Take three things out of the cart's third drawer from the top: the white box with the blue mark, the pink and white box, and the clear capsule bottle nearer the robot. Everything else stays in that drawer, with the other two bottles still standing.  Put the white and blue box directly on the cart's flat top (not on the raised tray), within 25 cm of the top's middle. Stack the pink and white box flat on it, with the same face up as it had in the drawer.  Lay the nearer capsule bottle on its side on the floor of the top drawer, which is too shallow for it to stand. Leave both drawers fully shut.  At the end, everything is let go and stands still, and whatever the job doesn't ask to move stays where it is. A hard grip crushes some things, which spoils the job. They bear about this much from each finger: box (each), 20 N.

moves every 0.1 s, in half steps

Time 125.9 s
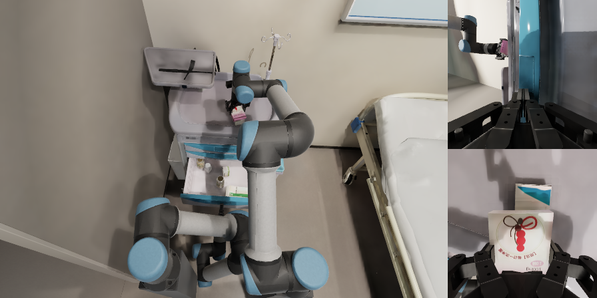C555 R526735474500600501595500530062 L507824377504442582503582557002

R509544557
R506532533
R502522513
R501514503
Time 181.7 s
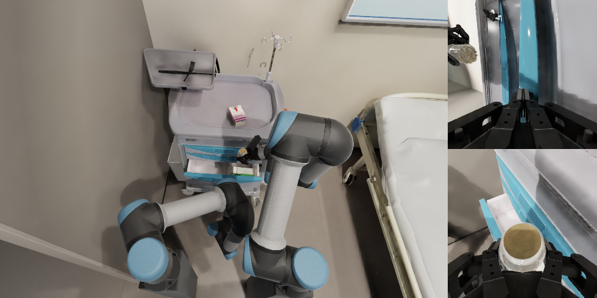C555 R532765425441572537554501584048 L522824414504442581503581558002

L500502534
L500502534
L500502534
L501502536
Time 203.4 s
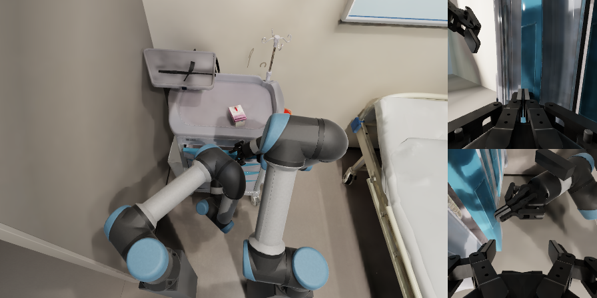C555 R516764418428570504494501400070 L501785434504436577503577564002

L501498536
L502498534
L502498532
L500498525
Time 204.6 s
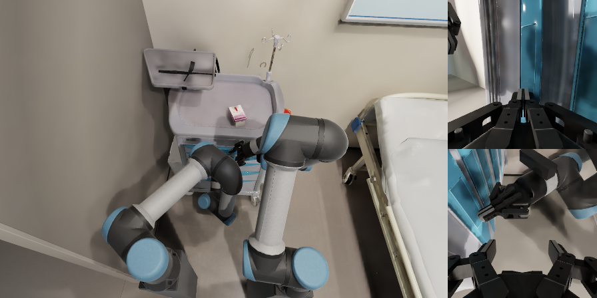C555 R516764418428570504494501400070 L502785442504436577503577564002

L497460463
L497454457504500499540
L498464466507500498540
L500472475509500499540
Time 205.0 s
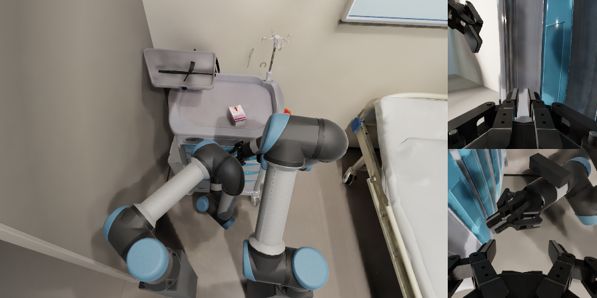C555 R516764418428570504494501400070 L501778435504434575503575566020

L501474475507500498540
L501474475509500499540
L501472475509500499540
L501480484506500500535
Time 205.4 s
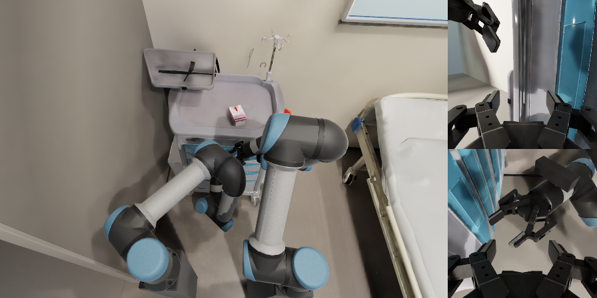C555 R516764418428570504494501400070 L501774431504431572503572569069

L502492492503502499523
L504496499501502498510
L504496501
hold
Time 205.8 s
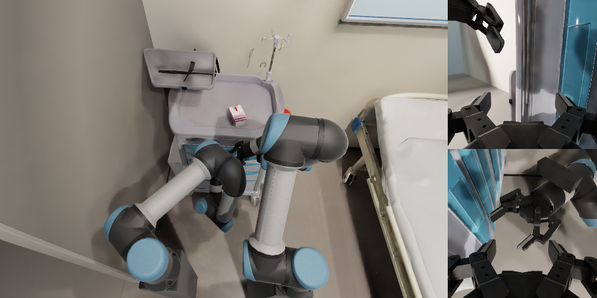C555 R516764418428570504494501400070 L501774430504430572504572569085

hold
hold
hold
hold
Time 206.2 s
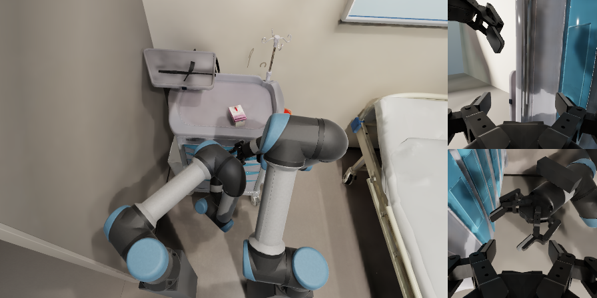C555 R516764418428570504494501400070 L501774430504430572504572570085

hold
hold
hold
hold
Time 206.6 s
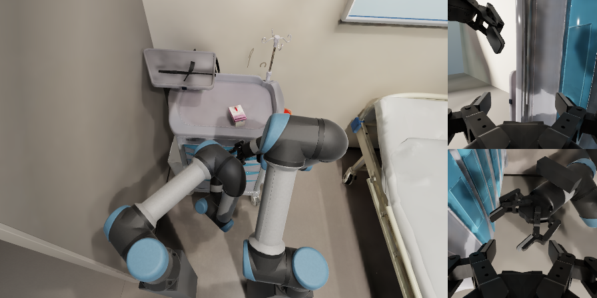C555 R516764418428570504494501400070 L501774431504430572504572570085

hold
hold
hold
hold
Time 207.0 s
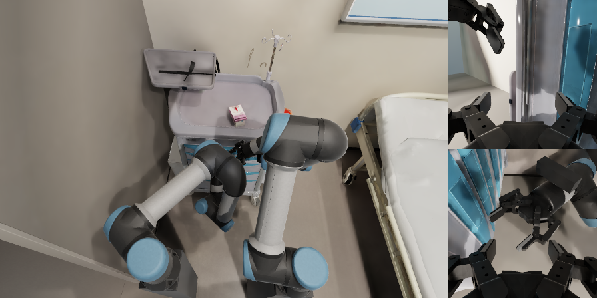C555 R516764418428570504494501400070 L501773431504430572504572570085

done
